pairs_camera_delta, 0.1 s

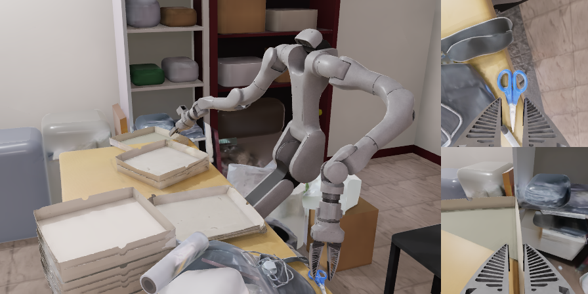R -291 -80 2798, -54 42 73, 73 -20 65, 29. L 326 411 1463, -10 99 4, 99 10 7, 43. Camera 919, 0 -94 -34

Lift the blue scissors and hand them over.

R: position x=+0 y=+0 z=+0 grip=+1 | L: position x=-4 y=+7 z=-1 rotation rx=-0.6 ry=-0.1 rz=+0.3 grip=+1
